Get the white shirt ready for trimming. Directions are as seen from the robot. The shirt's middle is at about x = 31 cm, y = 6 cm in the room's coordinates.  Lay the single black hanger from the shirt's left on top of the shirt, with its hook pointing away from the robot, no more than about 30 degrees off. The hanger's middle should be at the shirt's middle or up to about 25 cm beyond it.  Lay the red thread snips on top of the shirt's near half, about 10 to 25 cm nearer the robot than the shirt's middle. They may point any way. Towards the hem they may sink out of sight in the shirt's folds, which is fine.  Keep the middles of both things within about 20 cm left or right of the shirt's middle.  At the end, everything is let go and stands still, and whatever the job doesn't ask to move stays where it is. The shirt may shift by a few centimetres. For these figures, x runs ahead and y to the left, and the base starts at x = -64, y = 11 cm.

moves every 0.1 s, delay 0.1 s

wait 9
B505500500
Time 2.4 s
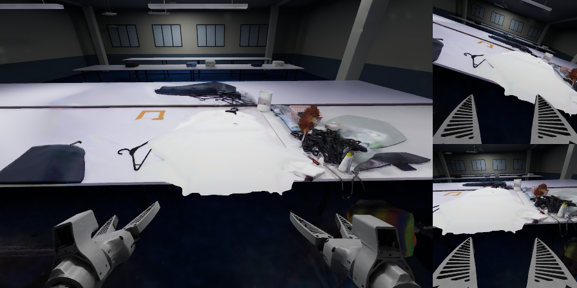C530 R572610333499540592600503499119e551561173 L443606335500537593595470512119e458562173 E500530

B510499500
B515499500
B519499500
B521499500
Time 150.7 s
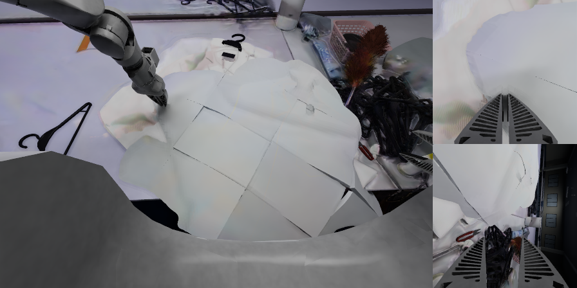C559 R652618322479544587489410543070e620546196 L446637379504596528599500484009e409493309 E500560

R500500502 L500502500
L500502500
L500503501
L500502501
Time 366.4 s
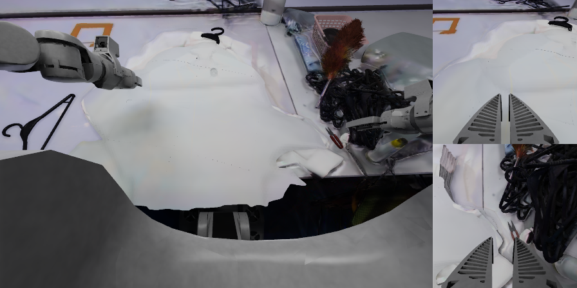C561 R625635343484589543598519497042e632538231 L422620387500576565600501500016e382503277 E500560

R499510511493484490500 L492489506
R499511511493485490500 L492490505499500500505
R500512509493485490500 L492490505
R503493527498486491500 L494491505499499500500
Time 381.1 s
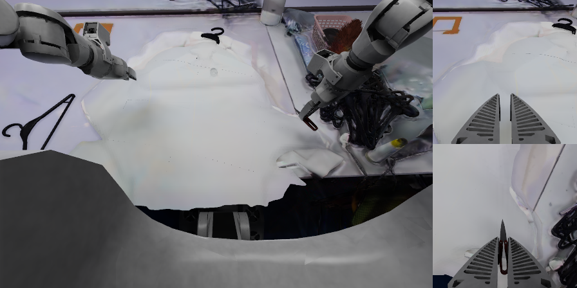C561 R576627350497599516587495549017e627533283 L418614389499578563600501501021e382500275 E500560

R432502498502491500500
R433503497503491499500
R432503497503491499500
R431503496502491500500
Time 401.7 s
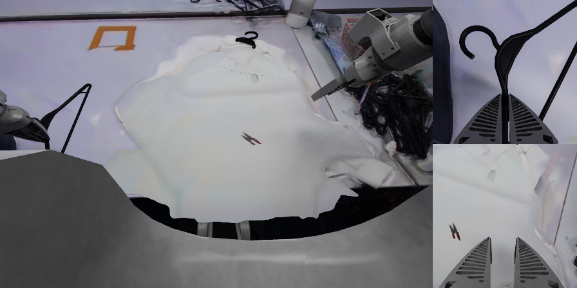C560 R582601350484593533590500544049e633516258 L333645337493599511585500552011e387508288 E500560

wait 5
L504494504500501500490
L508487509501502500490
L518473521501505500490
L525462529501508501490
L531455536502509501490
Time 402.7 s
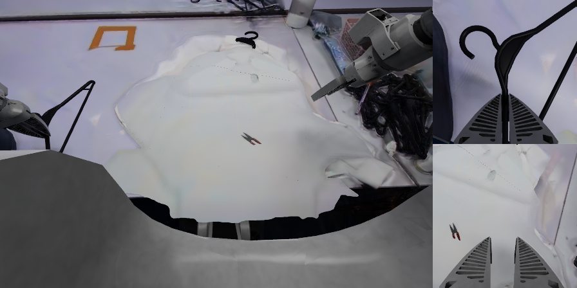C560 R582601350484593533590500544049e633516258 L338639340493599510588501548011e387504286 E500560

L533452538503510500490
L541456538503511500490
L546460535502512501490
L555470531502515501490
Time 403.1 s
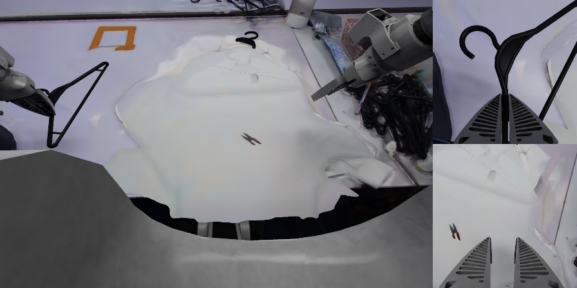C560 R582601350484593533590500544049e633516258 L352622353493599513594502535011e388494283 E500560

L558478527503518502490
L562487522503518501490
L563491521503517501490
L563495518503517501490
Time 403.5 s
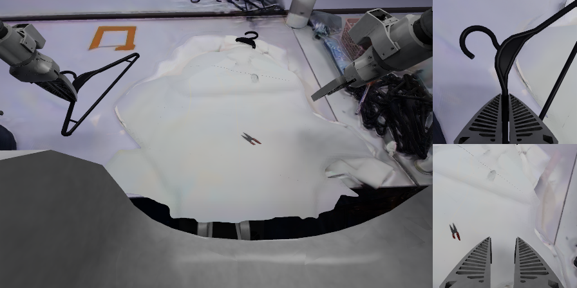C560 R582601350484593533590500544049e633516258 L374615362494598517599504512011e389488282 E500560

L563496518503517501490
L564496517502517501490e513489515
L566497517502518502490
L565498516502518502490
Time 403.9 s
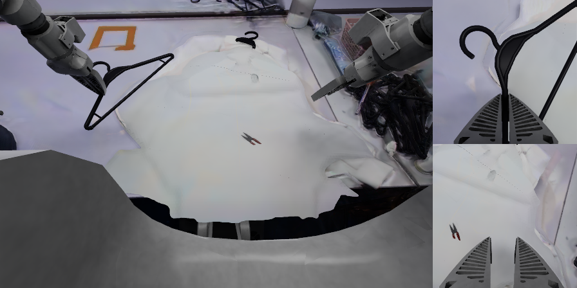C560 R582601350484593533590500544049e633516258 L399613368497598521599506488011e392485285 E500560

L564499515502517501490
L563500514501517501490
L565500513501517501490
L566500513501518502490e523501526
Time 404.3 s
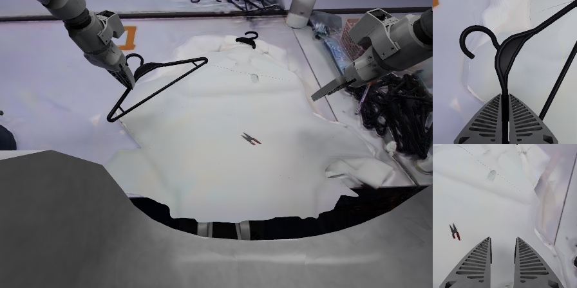C560 R582601350484593533590500544049e633516258 L424612374500597524593509465011e401481294 E500560

L567500513501518502490e525504526
L561506508500517502490
L561505509500517502490
L563502513501517502490
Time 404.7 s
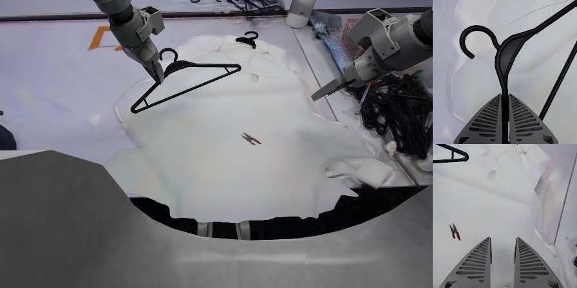C560 R582601350484593533590500544049e633516258 L450611380503597525581512443011e411481303 E500560

L563502514502518502490
L563507514502517501490e536512523
L563511515501515501490e537517523
L557521511499512502490
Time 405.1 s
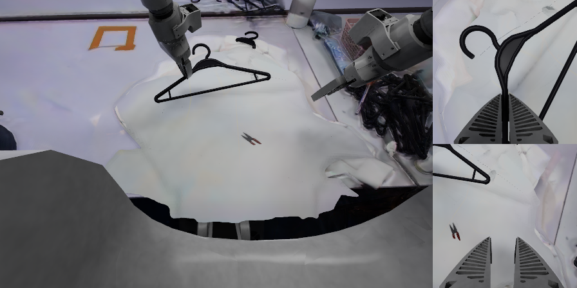C560 R582601350484593533590500544049e633516258 L475611387507596528565517426011e426482312 E500560

L556526511499510501490
L549523511500509501490
L542520510500508500490
L530514507500505499490e521517508
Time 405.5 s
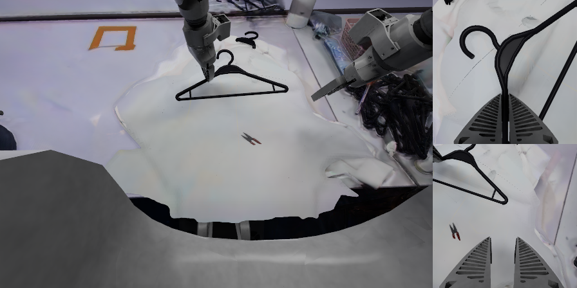C560 R582601350484593533590500544049e633516258 L493619392508596527554518418011e442489319 E500560

L521509504e512513505
L509506500
L504503499
L502501500
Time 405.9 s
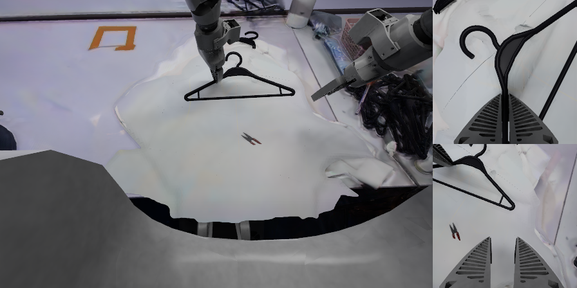C560 R582601350484593533590500544049e633516258 L500622393510596527552518416011e448493321 E500560

L502500500
L502500500
L502500500
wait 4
L500503500
L500505500
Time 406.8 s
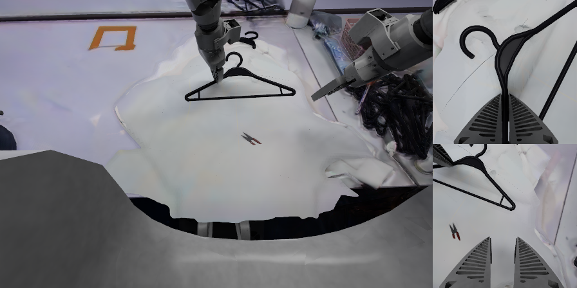C560 R582601350484593533590500544049e633516258 L500622393510596527552518416011e448493321 E500560

L500506501
L500505502
L501505502
L500506502
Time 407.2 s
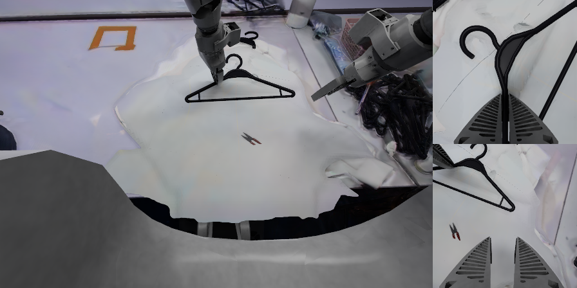C560 R582601350484593533590500544049e633516258 L501624393510596526552517416011e448494321 E500560

L500506502
L500505502
L500505502
L499506502
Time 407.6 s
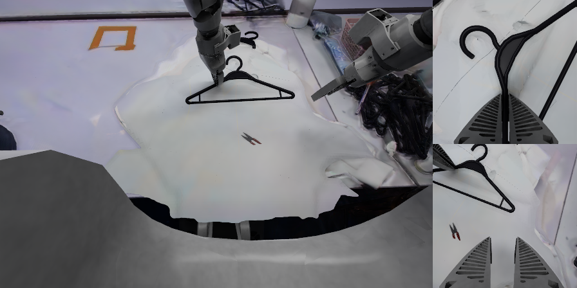C560 R582601350484593533590500544049e633516258 L501626393510596526552517416011e448495321 E500560

L499505502
L500505502
L500505503
L499505503
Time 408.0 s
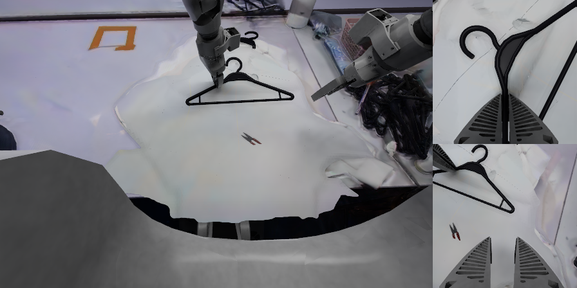C560 R582601350484593533590500544049e633516258 L501628393510596526552517416011e448496322 E500560

L500505502
L500506501
L500505502
L499505502
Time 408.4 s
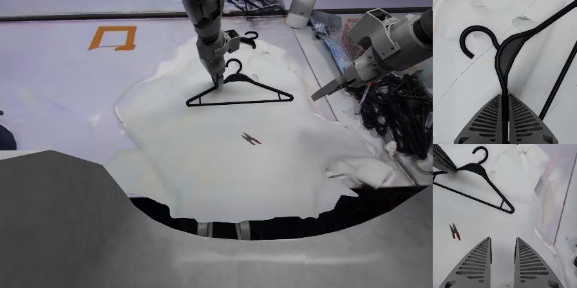C560 R582601350484593533590500544049e633516258 L501629393510596526552517416011e449497322 E500560

L499505502
L500500500
L500500500
hold
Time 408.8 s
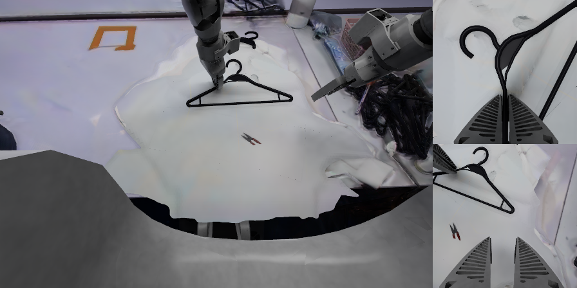C560 R582601350484593533590500544049e633516258 L501630393510596526552518416011e449498322 E500560

hold
hold
L500500500500500500514
L500499500500500500508
L500498500500500500518
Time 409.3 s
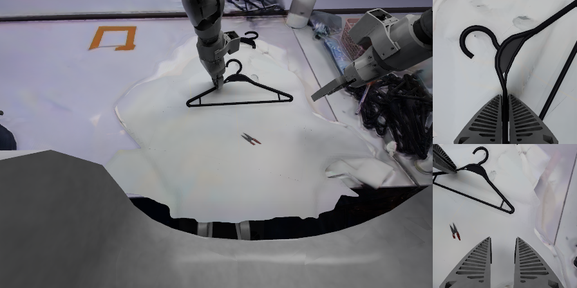C560 R582601350484593533590500544049e633516258 L501630393510596526552518416015e449498322 E500560

L499498500500500500512
L499492500500500500511
L499486500500500500505
L498472497500500500506
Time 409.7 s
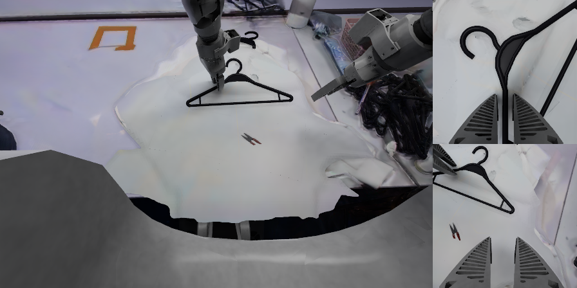C560 R582601350484593533590500544049e633516258 L501628393510596527552518416031e448496322 E500560

L498460493500500500505
L496452493500500500507
L494450492500500500505
L495461494
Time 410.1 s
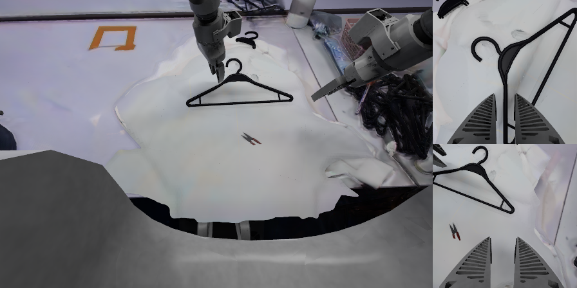C560 R582601350484593533590500544049e633516258 L500613390510596526552517416039e445488319 E500560

L497473496
L498487498
L499495499
hold
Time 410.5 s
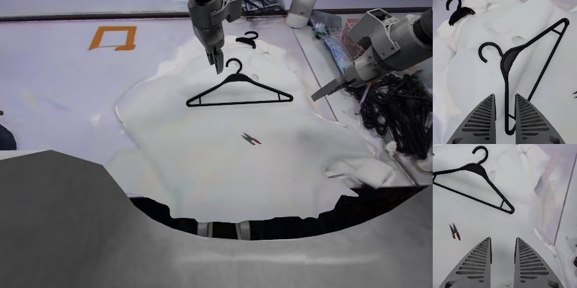C560 R582601350484593533590500544049e633516258 L499604388510596526552517416040e442481316 E500560

hold
hold
hold
hold
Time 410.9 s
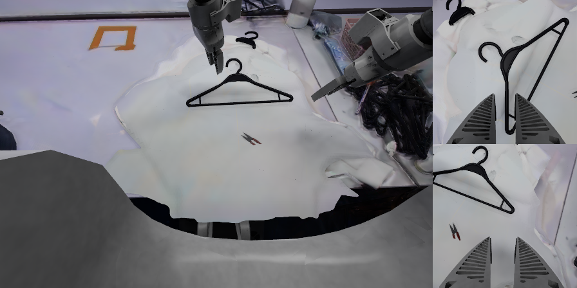C560 R582601350484593533590500544049e633516258 L499604388510596526552517416040e442481316 E500560

hold
hold
hold
hold
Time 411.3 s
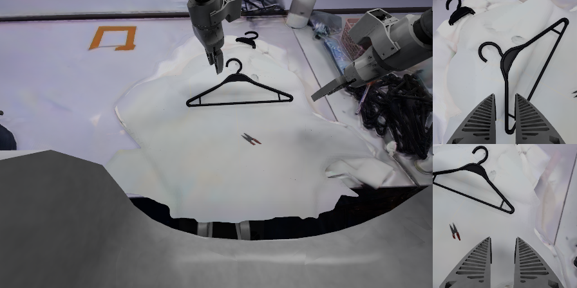C560 R582601350484593533590500544049e633516258 L499604388510596526552517416040e442481316 E500560

hold
hold
hold
hold
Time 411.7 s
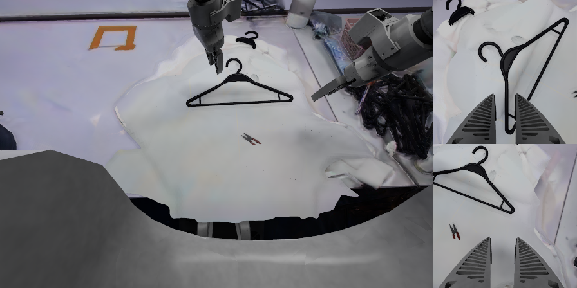C560 R582601350484593533590500544049e633516258 L499604388510596526552517416040e442481316 E500560

done
